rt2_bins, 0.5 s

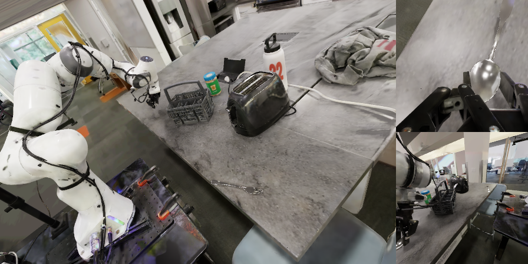R 486 584 58, -16 44 -88, 90 44 5, 41. Camera 195 -625 599, 29 75 -59, 73 -58 -37

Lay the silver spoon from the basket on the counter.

0 128 128 114 130 138 118 233
